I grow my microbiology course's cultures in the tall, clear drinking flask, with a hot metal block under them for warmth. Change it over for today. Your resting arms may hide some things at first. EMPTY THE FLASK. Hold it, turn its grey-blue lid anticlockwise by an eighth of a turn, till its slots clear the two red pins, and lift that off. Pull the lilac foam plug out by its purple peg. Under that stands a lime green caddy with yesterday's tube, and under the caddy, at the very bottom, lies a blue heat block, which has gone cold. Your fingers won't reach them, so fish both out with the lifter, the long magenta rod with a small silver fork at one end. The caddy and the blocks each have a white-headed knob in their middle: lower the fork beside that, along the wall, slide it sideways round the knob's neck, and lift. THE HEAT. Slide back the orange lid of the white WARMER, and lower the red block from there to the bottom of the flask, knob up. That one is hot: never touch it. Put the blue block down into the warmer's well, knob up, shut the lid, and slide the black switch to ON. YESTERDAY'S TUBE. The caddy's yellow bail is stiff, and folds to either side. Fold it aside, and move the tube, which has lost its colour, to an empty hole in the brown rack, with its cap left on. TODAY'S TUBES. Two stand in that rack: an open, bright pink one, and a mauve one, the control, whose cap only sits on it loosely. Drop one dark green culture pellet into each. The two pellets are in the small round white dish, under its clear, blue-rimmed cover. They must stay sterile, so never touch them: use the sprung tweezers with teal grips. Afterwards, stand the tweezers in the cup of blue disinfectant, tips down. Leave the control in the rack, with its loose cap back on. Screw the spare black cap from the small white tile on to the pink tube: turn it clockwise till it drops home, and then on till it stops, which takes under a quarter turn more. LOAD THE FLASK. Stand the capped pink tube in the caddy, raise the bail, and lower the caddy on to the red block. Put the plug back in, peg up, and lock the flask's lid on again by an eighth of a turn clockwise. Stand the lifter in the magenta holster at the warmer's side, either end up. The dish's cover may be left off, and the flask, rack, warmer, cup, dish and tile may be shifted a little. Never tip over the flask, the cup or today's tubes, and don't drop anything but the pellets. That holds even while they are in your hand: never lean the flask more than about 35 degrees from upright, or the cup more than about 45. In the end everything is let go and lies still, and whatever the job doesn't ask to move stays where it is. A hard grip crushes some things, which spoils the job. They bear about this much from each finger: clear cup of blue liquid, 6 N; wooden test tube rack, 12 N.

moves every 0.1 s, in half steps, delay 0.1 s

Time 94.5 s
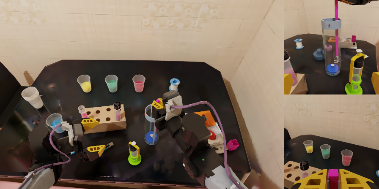C550 R515624349454505589589500546010 L466650331593502537537501407093

hold
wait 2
R502508496
R505514492
R505524492
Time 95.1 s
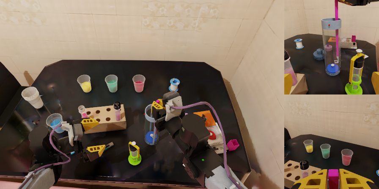C550 R515625349454506589589500546010 L466650331593502537537501407093

R504526496
R500534500
R498538502
R495516510500500500491
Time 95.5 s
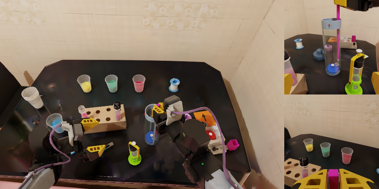C550 R515629348454504589589500546010 L466650331593502537537501407093

R491494517502500502491
R488484523
R488476525506500503491
R488470527508500503491
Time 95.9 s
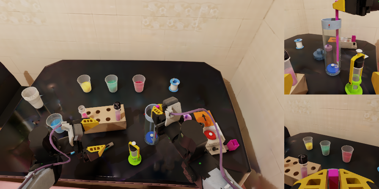C550 R515631350454506589589500546010 L466650331593502537537501407093

R490468525508500505492
R492470521506500503491
R493472517502500502492
R495462512
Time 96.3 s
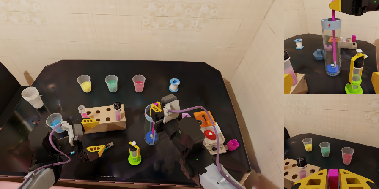C550 R514630352454504589589501546010 L466650331593502537537501407093

R495456508
R497462506
R498466502
R498466502
